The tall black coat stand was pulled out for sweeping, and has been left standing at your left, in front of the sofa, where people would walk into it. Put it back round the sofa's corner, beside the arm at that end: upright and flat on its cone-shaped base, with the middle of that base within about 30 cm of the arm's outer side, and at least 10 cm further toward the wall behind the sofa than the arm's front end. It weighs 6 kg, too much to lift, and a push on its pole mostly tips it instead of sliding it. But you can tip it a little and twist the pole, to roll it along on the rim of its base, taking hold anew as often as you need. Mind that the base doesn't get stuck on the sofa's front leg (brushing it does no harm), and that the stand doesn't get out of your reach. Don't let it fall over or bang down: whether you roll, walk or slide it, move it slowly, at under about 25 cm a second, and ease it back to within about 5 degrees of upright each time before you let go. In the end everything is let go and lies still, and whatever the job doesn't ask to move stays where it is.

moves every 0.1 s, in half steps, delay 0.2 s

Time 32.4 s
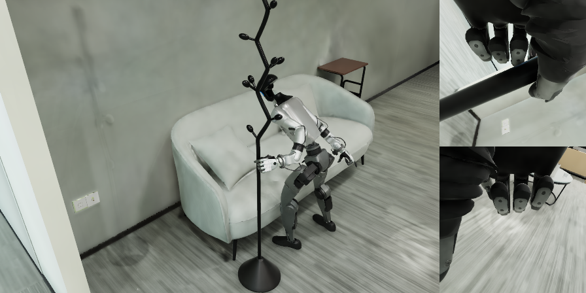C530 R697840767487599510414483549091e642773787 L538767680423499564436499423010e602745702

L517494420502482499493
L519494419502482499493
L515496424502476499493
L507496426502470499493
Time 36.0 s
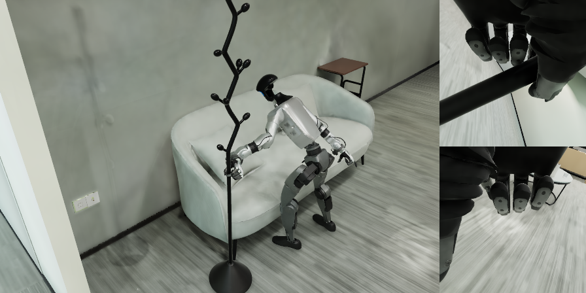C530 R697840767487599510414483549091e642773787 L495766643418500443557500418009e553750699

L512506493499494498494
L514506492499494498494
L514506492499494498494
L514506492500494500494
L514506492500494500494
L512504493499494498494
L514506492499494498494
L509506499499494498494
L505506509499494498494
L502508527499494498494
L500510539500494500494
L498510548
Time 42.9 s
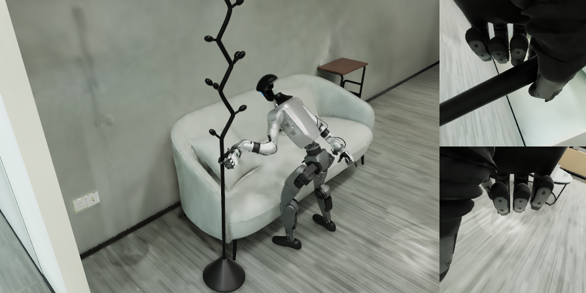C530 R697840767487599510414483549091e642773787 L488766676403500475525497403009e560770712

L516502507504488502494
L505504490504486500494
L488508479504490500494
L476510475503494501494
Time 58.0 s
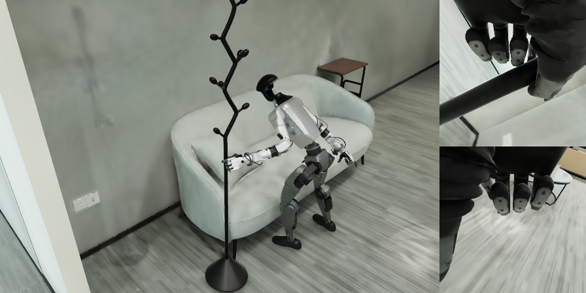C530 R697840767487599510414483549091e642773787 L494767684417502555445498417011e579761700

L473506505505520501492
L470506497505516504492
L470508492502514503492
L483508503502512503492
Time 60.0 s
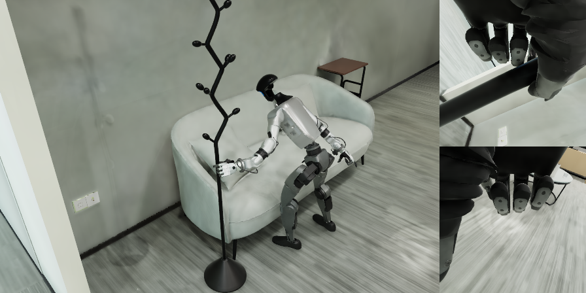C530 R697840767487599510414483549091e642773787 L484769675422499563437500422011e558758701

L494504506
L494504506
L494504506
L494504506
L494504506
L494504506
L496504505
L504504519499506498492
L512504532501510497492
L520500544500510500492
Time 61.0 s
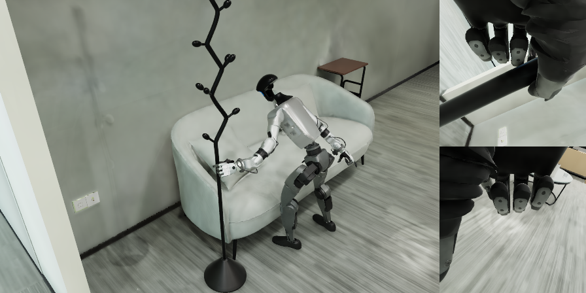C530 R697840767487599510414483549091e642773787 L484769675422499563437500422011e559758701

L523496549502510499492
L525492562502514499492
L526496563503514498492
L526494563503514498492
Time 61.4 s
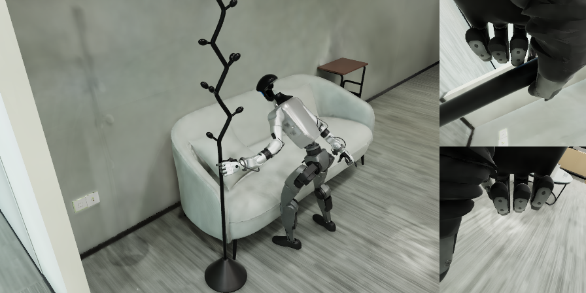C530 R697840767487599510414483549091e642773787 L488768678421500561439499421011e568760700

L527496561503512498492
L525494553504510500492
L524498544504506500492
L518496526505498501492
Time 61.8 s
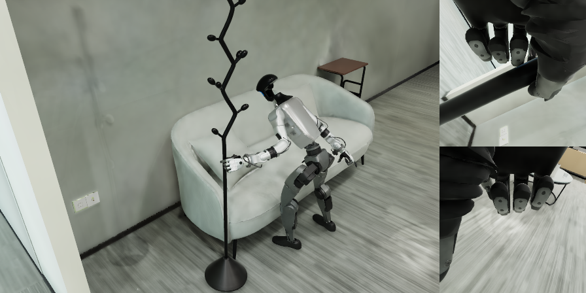C530 R697840767487599510414483549091e642773787 L494767683420501561439498420011e577760700

L517498513505492501492
L508500502505494501492
L499500498504498502492
L483504494504504502492
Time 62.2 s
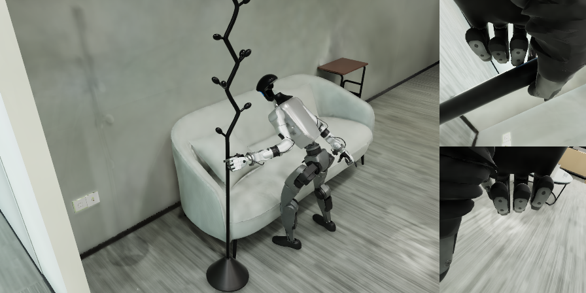C530 R697840767487599510414483549091e642773787 L497767683416501554446499416011e582761701

L472506491503508501492
L468506486502508503492
L470508485502508503492
L483506494500508504492
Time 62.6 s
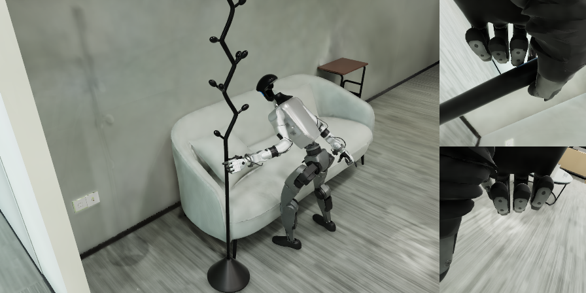C530 R697840767487599510414483549091e642773787 L494768678414501551449501414011e578761700

L486506499499510503492
L481504504499510503492
L480504502499510503492
L485506507498510501492
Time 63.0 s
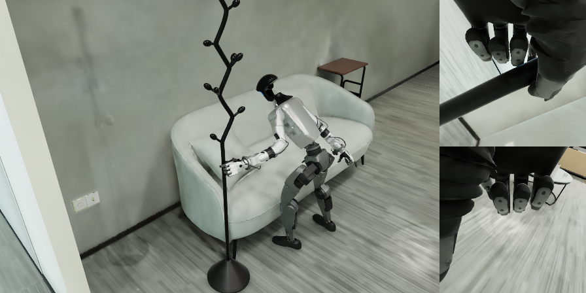C530 R697840767487599510414483549091e642773787 L491769673413500550450502413011e572760700

L488504507498508501492
L489504504498504501492
L490504499
L491504496499500498492
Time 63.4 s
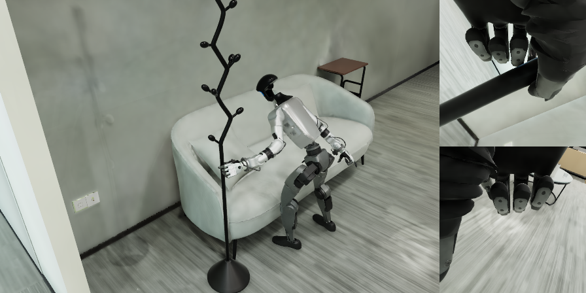C530 R697840767487599510414483549091e642773787 L489769672414500551449501414011e569760700

L492506495499498498492
L495504499
L495506499
L497506499
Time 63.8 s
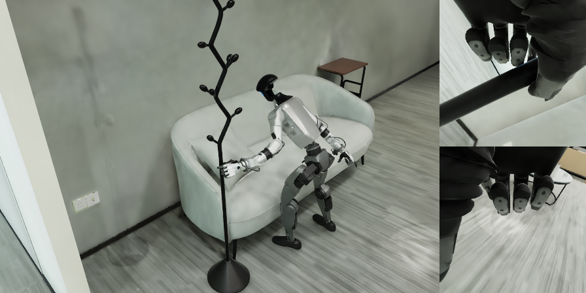C530 R697840767487599510414483549091e642773787 L488769671415499552448500415011e567760700

L498506501
L498506501
L498506501
L498506501
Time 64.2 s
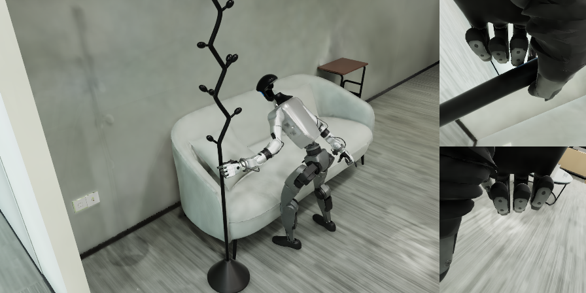C530 R697840767487599510414483549091e642773787 L488768671414499552448500414011e566760700

L498506501
L498506501
L498506501
L498506501
L498506501
L498506501
L508506502501498497530
L518506503501498497530
L516500504501502497519
L506494510499510498500
L501496509499512498500
L502502508498512497500
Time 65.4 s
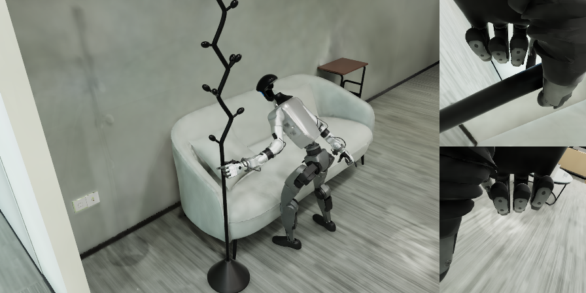C530 R697840767487599510414483549091e642773787 L490768670413498550450501413034e569760700

L501504506496510498500
L501506509496510498500
L500506507498508497464
L501506509498506497464
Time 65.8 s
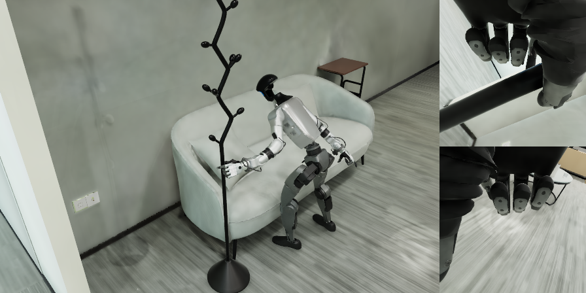C530 R697840767487599510414483549091e642773787 L490767670415498553447501415034e568759699

L501506502498500497491
L504508495501498497493
L502508496499498498493
L502506496499498498493
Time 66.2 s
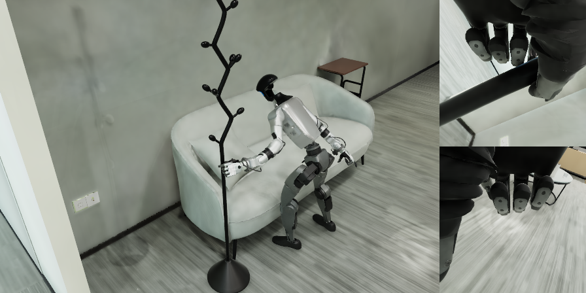C530 R697840767487599510414483549091e642773787 L490767672418498557443500418010e568759699

L504512514499504498493
L505516532501512497493
L513512546501512497493
L521510558500512496493
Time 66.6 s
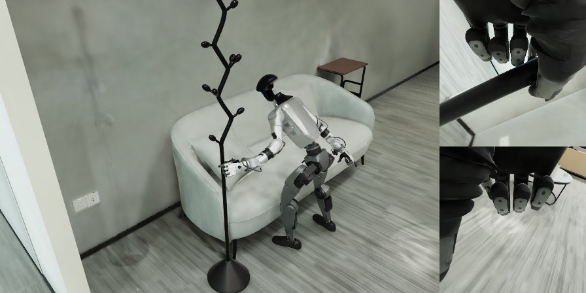C530 R697840767487599510414483549091e642773787 L490767672417498556444499417010e568759699

L522506568500512496493
L521510567503512493493
L521508567504512495493
L519506570504514495493
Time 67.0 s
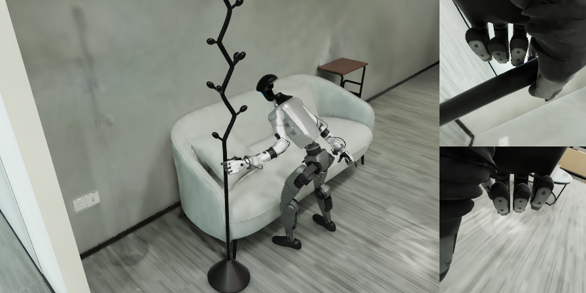C530 R697840767487599510414483549091e642773787 L494766677417498555445497417010e575760700

L510508571506520494493
L501510572506526494493
L489512556507530496493
L480512545506534499493
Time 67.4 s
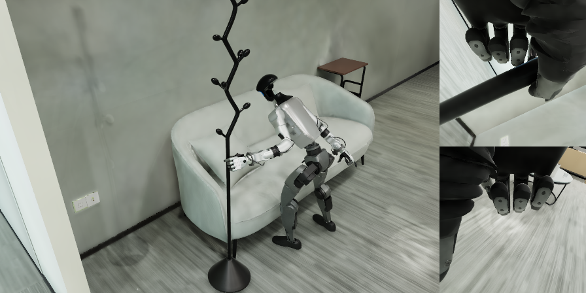C530 R697840767487599510414483549091e642773787 L497765682416500554446497416010e581760701

L473514525506530499493
L475514508505524497493
L476516496503518498493
L479520489503514498493
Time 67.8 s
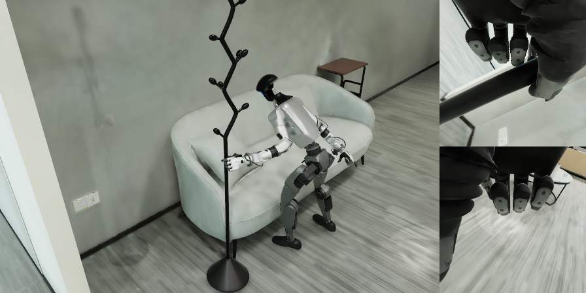C530 R697840767487599510414483549091e642773787 L494765683421500561439498421010e578760700

L484522489503512498493
L487524494502512496493
L487520501501514497493
L493518511501514497493
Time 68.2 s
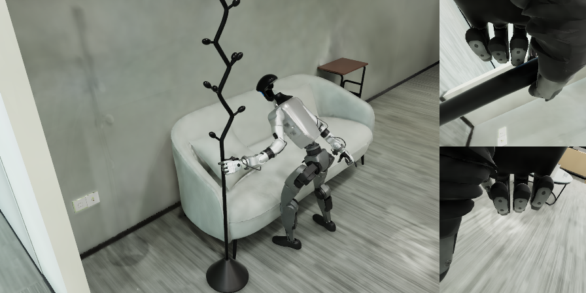C530 R697840767487599510414483549091e642773787 L490766677422499562438499422010e569759699

L498518513501510497493
L498516515501508497493
L497514511501506497493
L499516505500504496493
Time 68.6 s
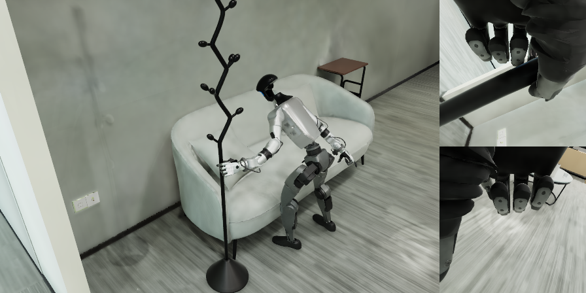C530 R697840767487599510414483549091e642773787 L488767674422498562438499422010e564759699

L497516502500502496493
L496516498
L497514499
L498514501
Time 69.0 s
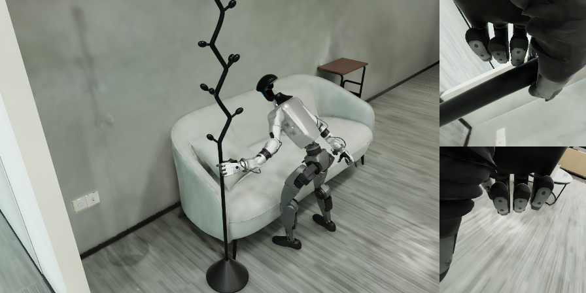C530 R697840767487599510414483549091e642773787 L488767674422498563437498422010e563758700

L500516504
L500516504
L499516505501500495493
L499516505501500495493
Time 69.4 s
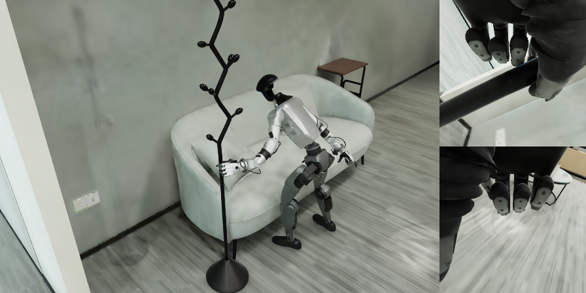C530 R697840767487599510414483549091e642773787 L488767673422497563437498422009e561758700

L498514504501500495493
L499516503501500495493
L499516503501500495493
L499516503501500495493
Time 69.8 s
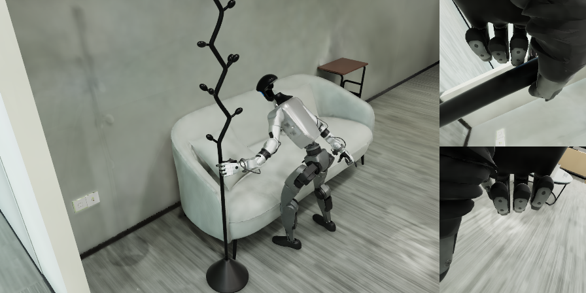C530 R697840767487599510414483549091e642773787 L488767674422497563437498422009e561758700

L499516503501500495493
L499516503501500495493
L499516503502500492493
L506516517502506492493
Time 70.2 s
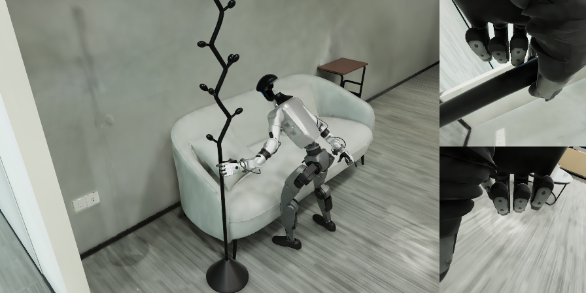C530 R697840767487599510414483549091e642773787 L488767674422497563437497422009e562758700

L514514531501512495493
L522512540501510495493
L530508550501512495493
L532508560503514493493
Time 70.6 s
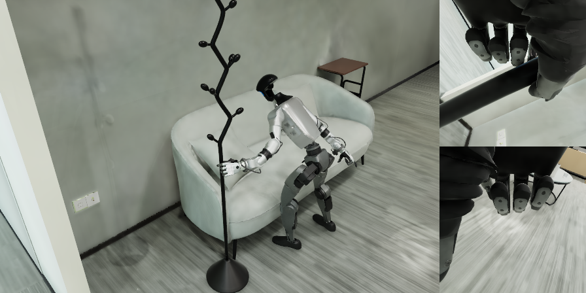C530 R697840767487599510414483549091e642773787 L490767674421498562438497421009e566759700

L528506562503514493493
L528506562504514495493
L530506561504512495493
L530506550507506496493
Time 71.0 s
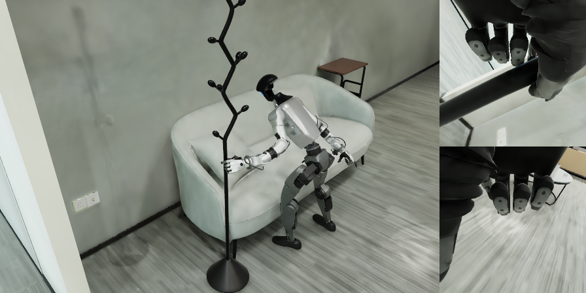C530 R697840767487599510414483549091e642773787 L495766680422499562438497422009e576760700

L529508536507500496493
L527510514507490496493
L528512500507484496493
L517514490507486496493
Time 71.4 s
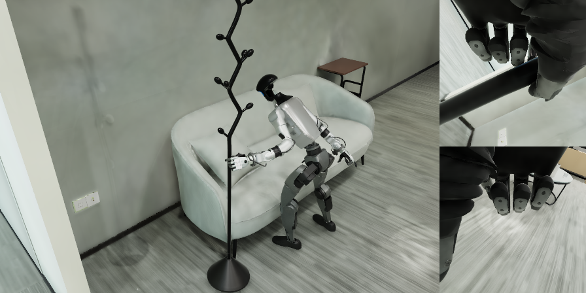C530 R697840767487599510414483549091e642773787 L500765683419499559442497419009e583760701

L508514486505490497493
L491516485505498497493
L477518486505504497493
L469518484503508498493
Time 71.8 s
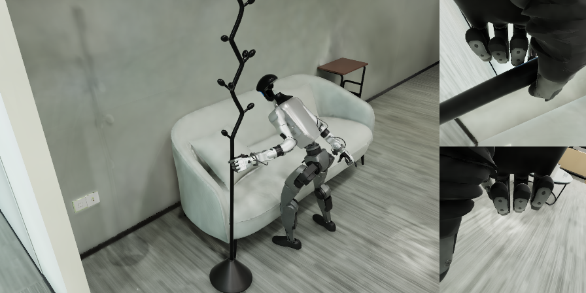C530 R697840767487599510414483549091e642773787 L502765678412499548452498412009e585760702

L474522483503508498493
L484516496502508499493
L487520498501508497493
L487518501501508497493
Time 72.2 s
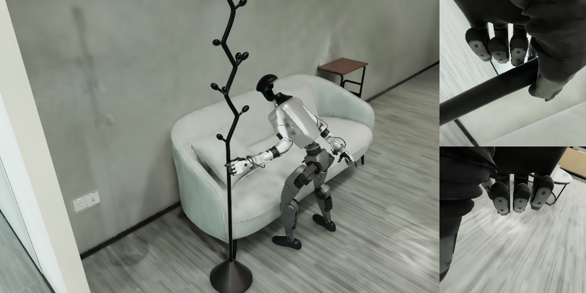C530 R697840767487599510414483549091e642773787 L496766672411499547453499411009e578760700

L482516501502510499493
L489516504502510499493
L494516506501508497493
L494516506501504497493
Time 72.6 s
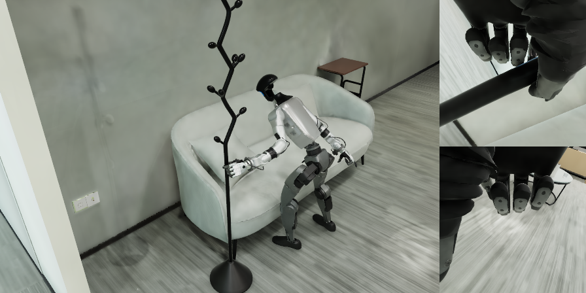C530 R697840767487599510414483549091e642773787 L494767668411498546454499411009e574760699

L493514500
L492516495501500495493
L495514496501500495493
L499516498503498493493
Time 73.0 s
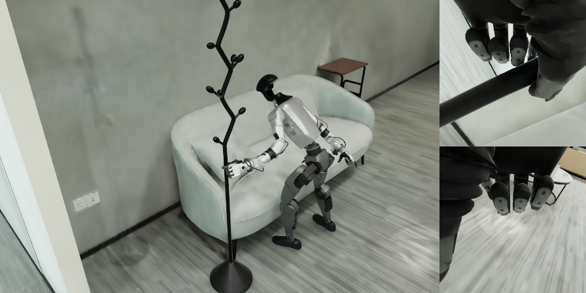C530 R697840767487599510414483549091e642773787 L493767668412497547453498412009e571760700

L502516499503498493494
L500516500
L502516499
L502516499
